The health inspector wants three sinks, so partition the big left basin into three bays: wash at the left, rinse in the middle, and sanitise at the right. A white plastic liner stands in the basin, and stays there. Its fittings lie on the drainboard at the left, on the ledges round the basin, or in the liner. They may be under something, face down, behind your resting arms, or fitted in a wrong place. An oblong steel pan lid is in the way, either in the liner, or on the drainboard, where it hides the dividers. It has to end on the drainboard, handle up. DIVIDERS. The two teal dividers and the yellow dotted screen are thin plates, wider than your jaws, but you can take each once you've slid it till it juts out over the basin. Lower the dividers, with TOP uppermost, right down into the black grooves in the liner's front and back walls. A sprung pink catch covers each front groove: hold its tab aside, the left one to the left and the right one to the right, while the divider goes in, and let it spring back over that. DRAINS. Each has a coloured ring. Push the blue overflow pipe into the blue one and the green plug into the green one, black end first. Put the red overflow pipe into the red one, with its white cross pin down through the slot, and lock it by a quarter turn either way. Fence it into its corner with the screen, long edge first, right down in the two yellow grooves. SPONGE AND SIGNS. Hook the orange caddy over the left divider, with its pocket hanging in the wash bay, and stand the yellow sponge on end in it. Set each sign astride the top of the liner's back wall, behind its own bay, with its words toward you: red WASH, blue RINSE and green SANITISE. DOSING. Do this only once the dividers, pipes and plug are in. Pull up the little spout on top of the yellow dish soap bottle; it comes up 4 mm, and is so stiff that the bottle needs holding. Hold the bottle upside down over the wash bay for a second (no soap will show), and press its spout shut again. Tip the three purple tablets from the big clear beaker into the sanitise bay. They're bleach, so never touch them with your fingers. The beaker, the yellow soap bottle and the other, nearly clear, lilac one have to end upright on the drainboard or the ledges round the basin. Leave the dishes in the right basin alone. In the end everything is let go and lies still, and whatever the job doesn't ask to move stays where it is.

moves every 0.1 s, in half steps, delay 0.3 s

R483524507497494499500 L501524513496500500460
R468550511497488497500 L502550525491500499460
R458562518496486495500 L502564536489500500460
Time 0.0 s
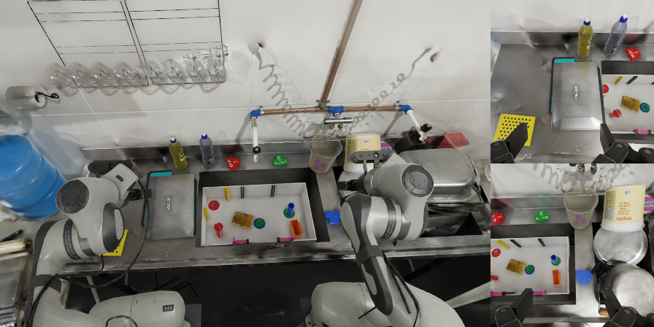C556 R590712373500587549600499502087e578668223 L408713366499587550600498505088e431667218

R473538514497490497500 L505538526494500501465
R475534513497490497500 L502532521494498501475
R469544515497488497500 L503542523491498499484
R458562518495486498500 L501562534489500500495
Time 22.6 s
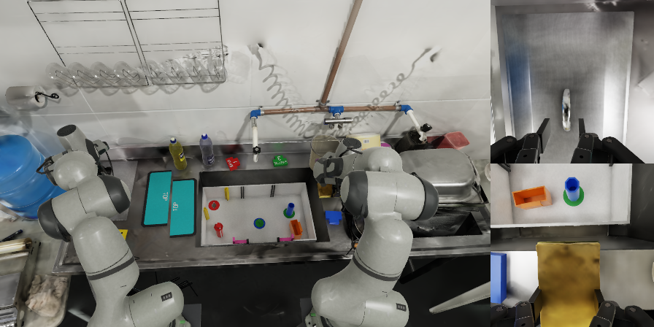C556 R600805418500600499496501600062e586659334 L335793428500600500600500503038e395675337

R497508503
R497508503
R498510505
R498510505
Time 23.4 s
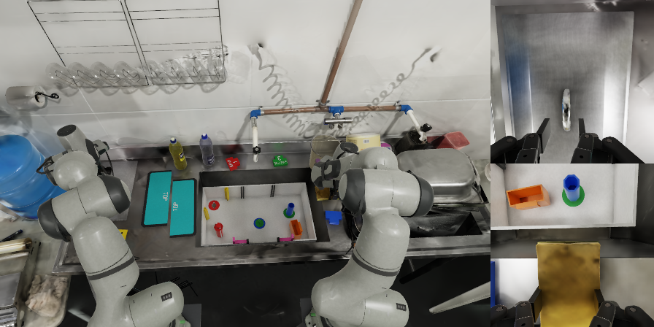C556 R600811418500600500496501600062e586662338 L335793428500600500600500503038e395675337

R497496503
R497496503
hold
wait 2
R499498498500500500525
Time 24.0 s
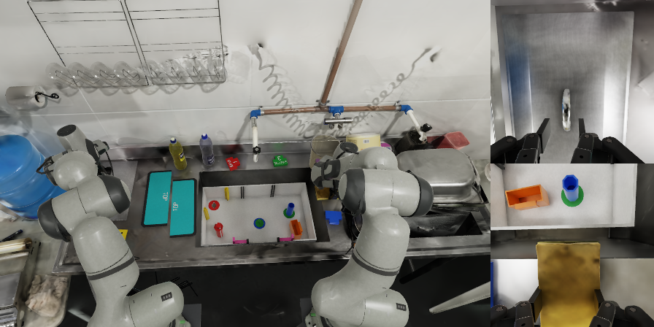C556 R600811419500600500496500600062e586662338 L335793428500600500600500503038e395675337

R499498498500500500525
R500500500500500500525
R500500500500500500519
R500500500500500500510
hold
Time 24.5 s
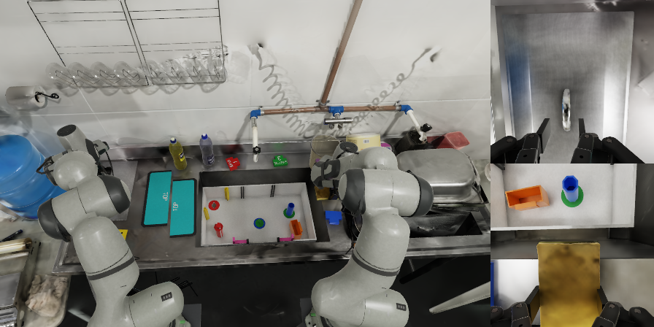C556 R599810419500600500496500600072e586662338 L335793428500600500600500503038e395675337

hold
hold
R500470500500500500471 L521496498497488497520
R498440501500500500471 L539490494493474494520
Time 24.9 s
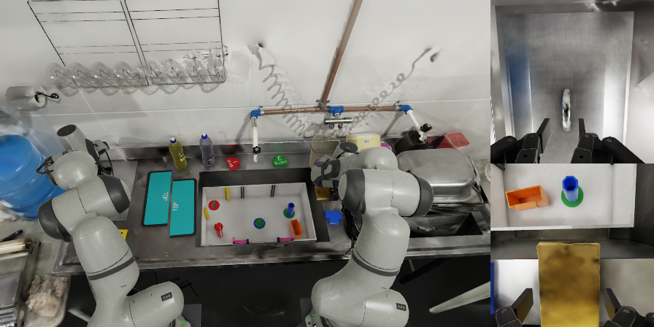C556 R599810419500600500496500600087e586661338 L335793428500600500600500503038e395675337

R497436499500500500474 L542488495494478496517
R468474492498496505484 L537486495497478497508
R440508486498492510493 L539490490496474495500
R436512488498494512500 L539490490496478495500
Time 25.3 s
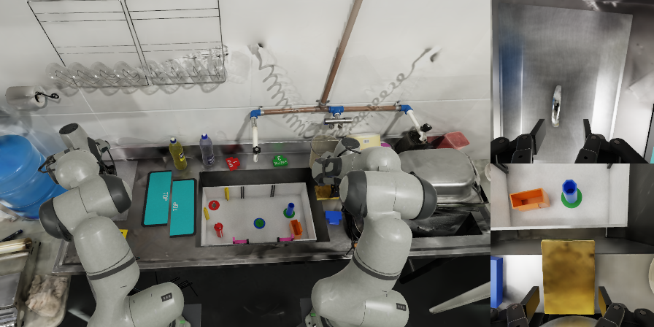C556 R599802419500600500496500600069e586659334 L340792427502600497599498515054e396674337

R446510490498496510500 L536488493494478496500
R444516487498494510500 L536492493494476496500
R434524487498492512500 L538490493496478495500
R460516493499496507500 L524492496498488496500
